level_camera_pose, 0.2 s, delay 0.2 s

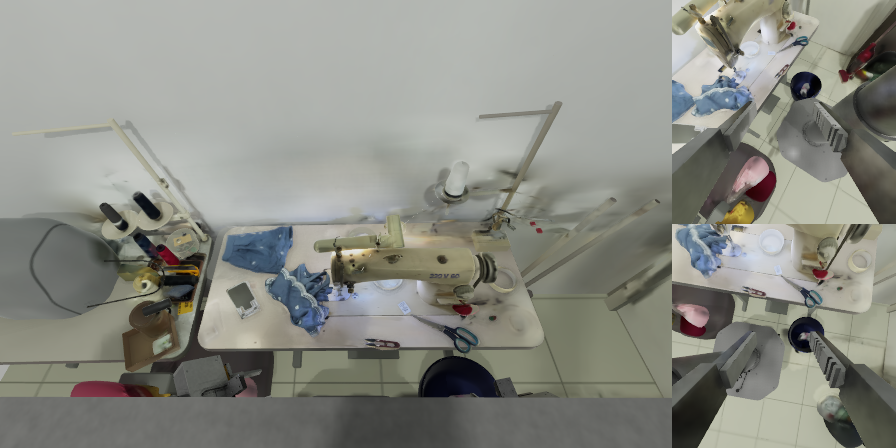R 268 713 107, -7 88 46, 99 0 16, 46. L -183 712 126, 62 71 35, 49 0 -87, 51. Base. Camera 1045, -3 80 60, 100 4 0
R567678277493588546599500516046 L454678282562571535549500413051 B500500500

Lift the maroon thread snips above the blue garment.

R567678277493588546599500516044 L454678282562571535549500413050 B520500500
